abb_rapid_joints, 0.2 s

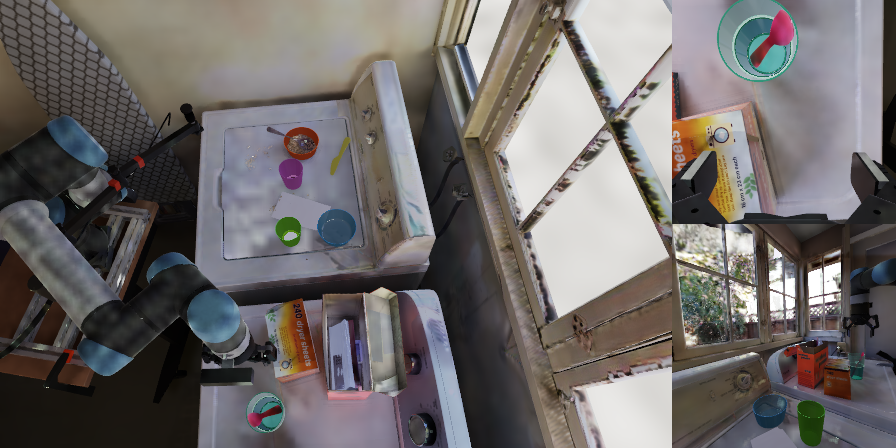R joints -227 -62 64 -96 -94 45, 572 -437 257, 0 -10 -100, -100 4 0, 85. Camera 754 -605 1220, 3 45 -89, 100 -7 0
MoveAbsJ [-226.8,-61.8,63.8,-96.0,-93.7,45.4], vmax, fine, tool0;
g_MoveTo 84.5;

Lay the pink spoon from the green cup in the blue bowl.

MoveAbsJ [-229.7,-59.0,59.7,-95.0,-93.7,50.2], vmax, fine, tool0;
g_MoveTo 85.0;
